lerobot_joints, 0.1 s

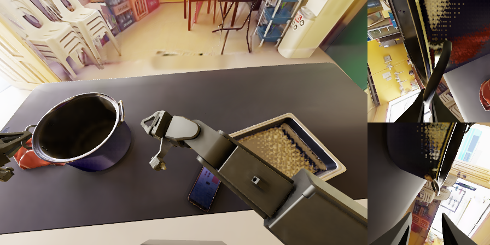R joints -46 11 61 -69 67 15 -22, 549 89 201, 42 82 -39, -6 45 89, 38. L joints 30 -53 -39 47 -49 18 42, 532 481 178, 79 -50 -36, -16 39 -90, 8. Camera 322 -28 564, 55 3 -84, 0 -100 -3
{"right_j1.pos": -46.3, "right_j2.pos": 11.5, "right_j3.pos": 60.6, "right_j4.pos": -68.8, "right_j5.pos": 67.2, "right_j6.pos": 14.8, "right_j7.pos": -22.5, "right_grip.pos": 38, "left_j1.pos": 30.2, "left_j2.pos": -53.3, "left_j3.pos": -39.0, "left_j4.pos": 47.4, "left_j5.pos": -48.8, "left_j6.pos": 17.9, "left_j7.pos": 41.7, "left_grip.pos": 8}

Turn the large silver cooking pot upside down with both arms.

{"right_j1.pos": -46.3, "right_j2.pos": 11.5, "right_j3.pos": 60.6, "right_j4.pos": -68.8, "right_j5.pos": 67.2, "right_j6.pos": 14.8, "right_j7.pos": -22.5, "right_grip.pos": 37, "left_j1.pos": 30.9, "left_j2.pos": -52.9, "left_j3.pos": -39.6, "left_j4.pos": 47.0, "left_j5.pos": -49.3, "left_j6.pos": 19.5, "left_j7.pos": 45.0, "left_grip.pos": 0}
